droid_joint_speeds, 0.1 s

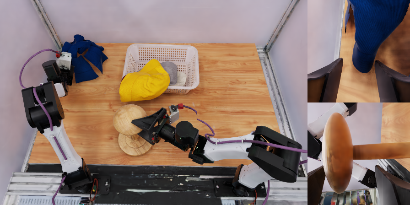R joints 64 86 30 52 6 89, 175 91 192, 53 84 -7, -3 -6 -100, 78. L joints 20 121 69 24 4 28, 519 505 46, 85 24 -46, 5 -92 -38, 52. Camera -170 13 951, 51 3 -86, 2 -100 -2

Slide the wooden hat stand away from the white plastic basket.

[-0.01, -0.03, -0.01, -0.07, -0.02, -0.01, 0.14, 0.02, -0.35, -0.39, -0.04, 0.01, 0.01, 0.39]
